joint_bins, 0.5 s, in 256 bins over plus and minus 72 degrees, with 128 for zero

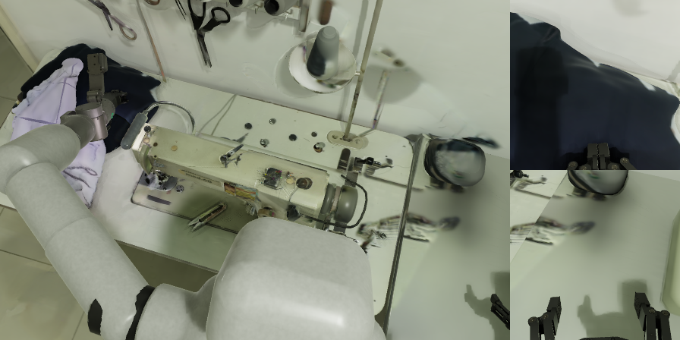R joints -53 23 58 -118 24 23 58, 262 -442 179, 78 28 -56, 35 -94 2, 72. L joints 89 122 -31 -60 -134 -7 3, 557 605 63, 72 27 -64, 36 -93 2, 1. Camera -35 22 1131, 40 12 -91, 28 -96 0

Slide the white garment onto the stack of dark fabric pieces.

128 128 128 128 128 128 128 255 128 126 129 126 129 127 128 15
